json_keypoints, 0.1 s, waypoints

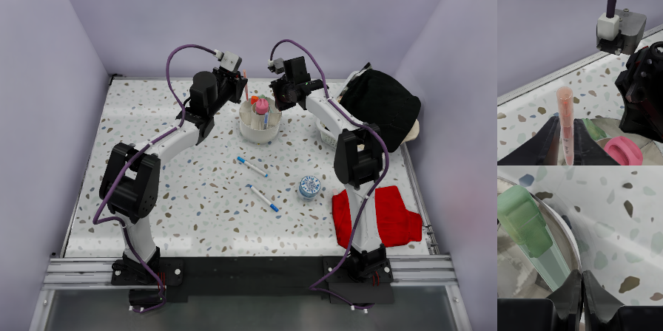R 551 -92 95, 60 32 -74, 47 -88 0, 3. L 515 32 253, 83 -56 -4, -56 -83 3, 9. Camera -149 42 945, 47 -3 -88, -1 -100 3
{"right": {"points": [478.8, -130.1, 183.7, 545.1, -81.9, 95.3, 556.0, -102.5, 95.3]}, "left": {"points": [416.0, 98.7, 257.9, 507.3, 19.6, 253.6, 523.4, 43.6, 252.6]}}

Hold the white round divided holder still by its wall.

{"right": {"points": [478.2, -129.5, 183.4, 546.0, -83.4, 95.2, 555.2, -101.1, 95.3]}, "left": {"points": [420.1, 97.3, 202.5, 514.0, 22.2, 197.0, 525.1, 38.9, 196.3]}}
